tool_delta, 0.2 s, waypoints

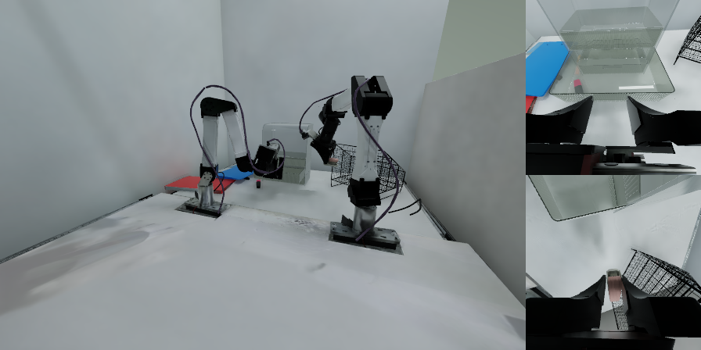R 299 226 993, -16 92 37, 53 -24 82, 28. L 55 297 1004, 38 16 91, 92 2 -38, 66. Camera 399, 0 29 96, 100 0 0

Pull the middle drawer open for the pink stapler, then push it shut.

R500500500500500500472 L503499493501503498488
